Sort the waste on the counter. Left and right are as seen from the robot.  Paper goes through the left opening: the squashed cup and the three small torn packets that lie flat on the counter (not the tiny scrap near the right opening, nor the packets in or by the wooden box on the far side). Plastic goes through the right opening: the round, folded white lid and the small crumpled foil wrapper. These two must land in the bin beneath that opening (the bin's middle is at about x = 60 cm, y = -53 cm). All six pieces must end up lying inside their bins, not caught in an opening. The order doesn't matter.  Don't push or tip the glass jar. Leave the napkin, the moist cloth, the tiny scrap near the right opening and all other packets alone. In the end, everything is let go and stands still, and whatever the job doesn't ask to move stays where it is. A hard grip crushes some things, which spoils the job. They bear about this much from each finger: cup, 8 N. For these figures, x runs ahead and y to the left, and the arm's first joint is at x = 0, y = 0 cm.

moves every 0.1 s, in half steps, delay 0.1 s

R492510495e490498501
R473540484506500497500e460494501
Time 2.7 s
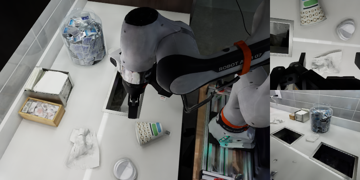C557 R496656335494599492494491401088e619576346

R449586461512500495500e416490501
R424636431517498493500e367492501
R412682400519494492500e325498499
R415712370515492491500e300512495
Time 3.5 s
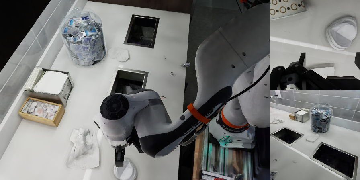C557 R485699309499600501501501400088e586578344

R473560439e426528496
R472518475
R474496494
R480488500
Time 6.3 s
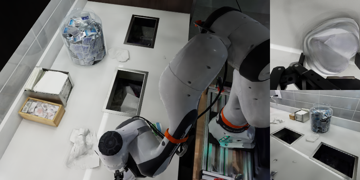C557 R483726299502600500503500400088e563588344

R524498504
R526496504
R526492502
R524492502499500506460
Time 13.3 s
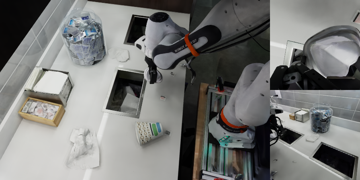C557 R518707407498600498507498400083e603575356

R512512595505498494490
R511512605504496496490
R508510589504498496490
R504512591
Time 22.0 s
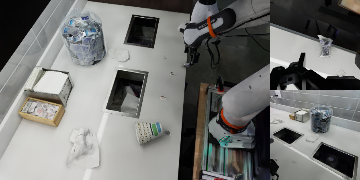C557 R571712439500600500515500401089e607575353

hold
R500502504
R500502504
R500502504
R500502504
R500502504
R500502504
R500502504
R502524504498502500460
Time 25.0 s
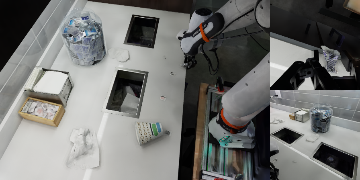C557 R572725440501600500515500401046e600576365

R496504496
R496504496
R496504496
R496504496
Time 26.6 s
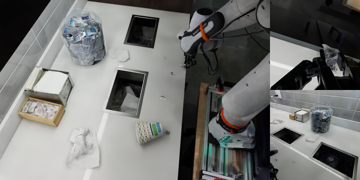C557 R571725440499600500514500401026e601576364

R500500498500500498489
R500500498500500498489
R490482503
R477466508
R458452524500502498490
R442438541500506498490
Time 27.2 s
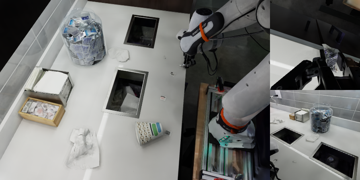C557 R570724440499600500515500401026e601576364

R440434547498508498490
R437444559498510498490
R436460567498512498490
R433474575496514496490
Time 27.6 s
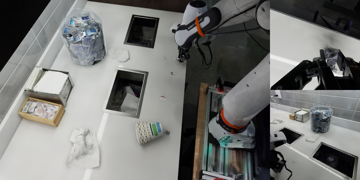C557 R561718447498600502513502401026e599576365

R449484558494512495490
R446490562494514495490
R444492567494514495490
R437490577494516497490
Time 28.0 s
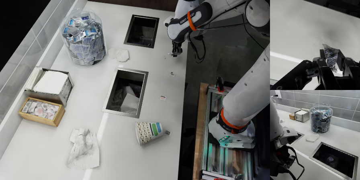C557 R553717455499600502509502400026e595578371

R448490564496512498490
R446490568496512498490
R444490569496514498490
R435486577494516497490
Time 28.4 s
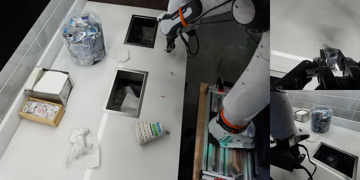C557 R546717464499600502505502400026e589582378

R446486564494514497490
R444486567494514497490
R442486571496514498490
R435486579496516498490
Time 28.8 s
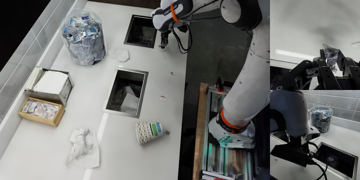C557 R538718473499600502500502400026e584586385

R448484566496512498490
R446486568496514498490
R444486571494514497490
R437484581494516497490
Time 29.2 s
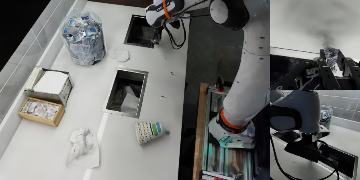C557 R530718481499600502496502400026e579591391

R448484568496514498490
R446488572496514498490
R443492573496514498490
R439492577496516498490
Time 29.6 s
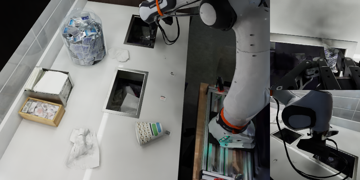C557 R523719490499600501491501400025e574597397

R452488562496514498490
R457492558496512498490
R461490555496512498490
R463488553496512500490
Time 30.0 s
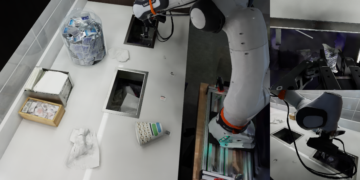C557 R516721497500600501488501401025e570605402

R467486551496512500490
R479482538498510500490
R483482535498510498490
R487480531496508498490
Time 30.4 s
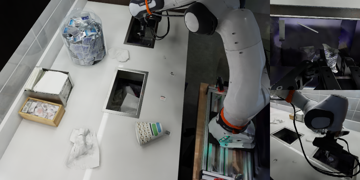C557 R511723502499600501485501401025e567611406

R487478529496508498490
R487478529496508498490
R488478527498508498490
R490478527498508500490
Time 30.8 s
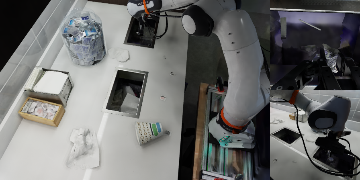C557 R509724505500600501485501401025e566614408

R494474522498508500535
R498470518496508500535
R501468514496508498535
R503468512496508498526
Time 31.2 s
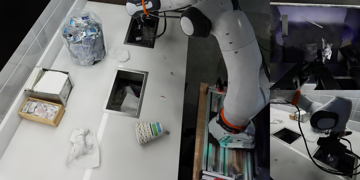C557 R507725506500600501484501401039e565616409

R505470512498508498517
R507472511498508498508
R507472511498506498500
R507474511
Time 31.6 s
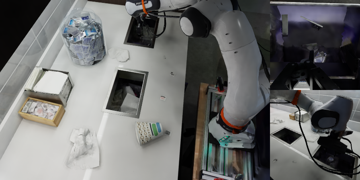C557 R507724507500600501483501401061e565617409

R509482509
R509490507
R508498503
R504502498
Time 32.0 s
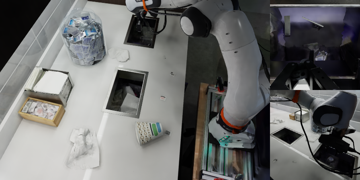C557 R507721508500600500481500402061e565617409

R500504498
R498504498
hold
hold
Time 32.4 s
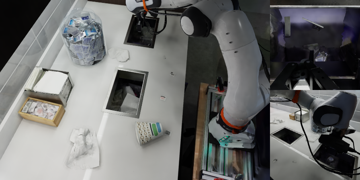C557 R508721508501600500481500402061e565617410

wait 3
R500498498e502494498
R503494490500502502500e505484492
R508486477500506502500e509468485
R516478459500508502500e517448471
R525470438500512502500e524424458
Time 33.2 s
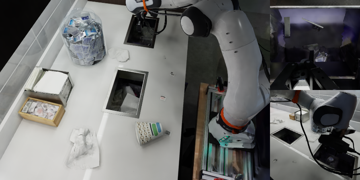C557 R508721507501600499480500402061e566616409

R533460417500514502500e533402441
R545456396502514502500e545386426
R555454374502516502500e554376410
R565456355502516502500e563370397
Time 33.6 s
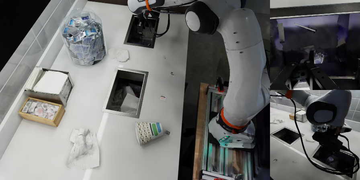C557 R510717499500600498474499403061e569608404

R576460336502518502500e572370384
R588466321502518502500e581374373
R597474310502518502500e588382363
R603482304504518502500e593392357
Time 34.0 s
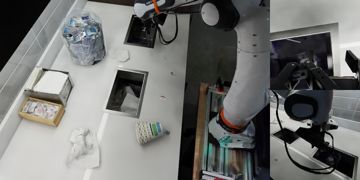C557 R517713481500600497466498406061e576594393

R608488301504518502500e597406354
R611496303506516501500e599418352
R611502309506516503500e601432356
R608508321506516503500e598446362
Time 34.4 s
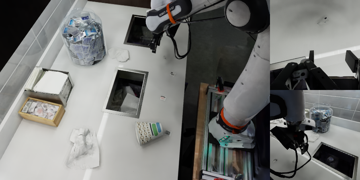C557 R530712456501600497459498409061e586582377

R601512334506514503500e593460372
R593514353506512503500e586470383
R581514375506510505500e577480398
R565512401506510505500e566486415
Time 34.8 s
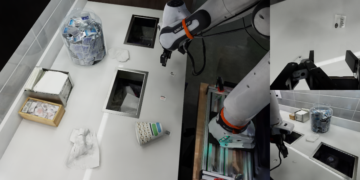C557 R542715435502600497453499412061e596577363

R548508428506508505500e552492434
R530504452506506505500e536496453
R517502469506504505500
R510500481504502504500
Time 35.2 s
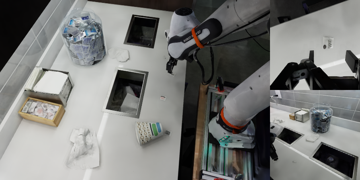C557 R548716426502600498451499413061e601575355

R509502485
R509502487
R509502487
R509502487
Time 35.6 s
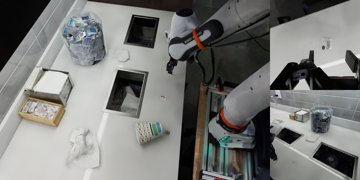C557 R548716426501600499451500413061e602575354

R507500491
R505498494
hold
hold
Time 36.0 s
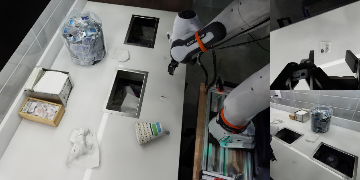C557 R550716424500600500451500413061e604575352

R496500502
R496502502
R496502500
R496502502
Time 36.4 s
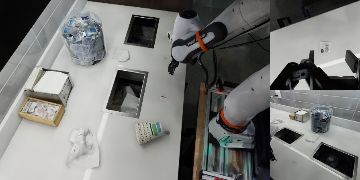C557 R550716424500600500450500413061e604575352

R496502502
R498502502
R498502502
R498502502
R498516502500500500472
R500528504500500500472
R502534504500500500474
R502538502500500500484
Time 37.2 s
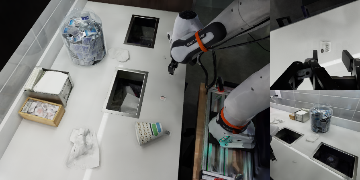C557 R550717424500600500450500413045e603575353

R504534500500500500493
R504530500
R504524500
R504520500
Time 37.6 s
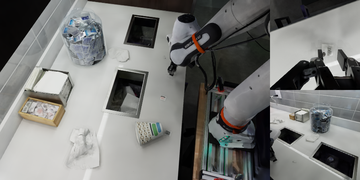C557 R550722425500600500450500413033e600575357

R504516498
R504512498
R502510498
R502508498
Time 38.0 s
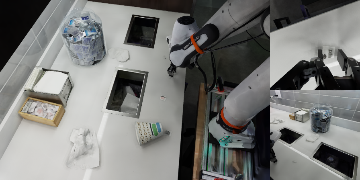C557 R550724425500600500450500414033e599576359

R502508498
R502506498
R502506498
R502504498
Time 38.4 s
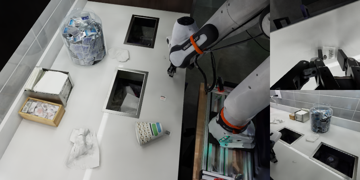C557 R550724425500600500450500414033e598576360

R502502498
R502502498
R502502498
R502502498
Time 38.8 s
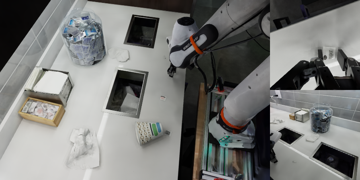C557 R550725425500600500450500414033e598576360

hold
hold
hold
R502500498500500500482
R502500498500500500482
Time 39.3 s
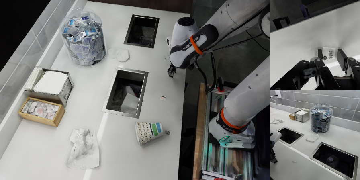C557 R550725425500600500450500413032e598576360

R502500498498500498483
R504500498498500498493
R502500498498500498493
R502500498498500498493
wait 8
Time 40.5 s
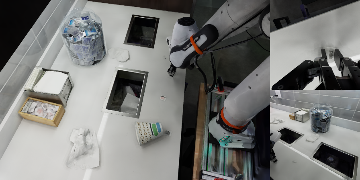C557 R550725425499600500450500413021e598576360

hold
hold
R498482500500500500479
R492464499
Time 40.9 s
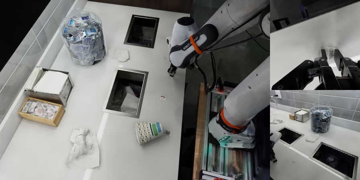C557 R550725424500600499450500413021e598576360

R467452491
R437442487
R431446484
R418460479504498502490
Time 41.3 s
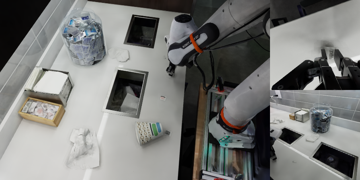C557 R547721423501600498451499413021e599576358

R412474476
R406482476504498502490
R398490475
R394496475502498502490
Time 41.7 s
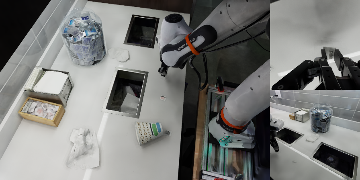C557 R535717419501600500453500412021e598576356

R396500477
R394502477500498502490
R393504479
R393504481500498502490
